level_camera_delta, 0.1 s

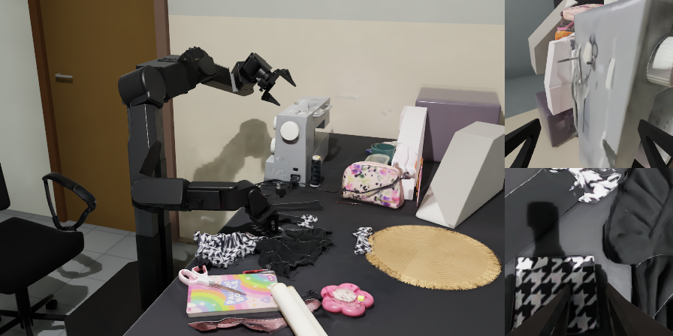R 63 777 1562, 44 86 26, 51 0 -86, 36. L 131 460 2109, 74 61 -27, -58 79 19, 99. Camera 793, 0 34 94, 100 0 0

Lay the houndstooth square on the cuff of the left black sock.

R499505499500501501464 L500500500500500500499
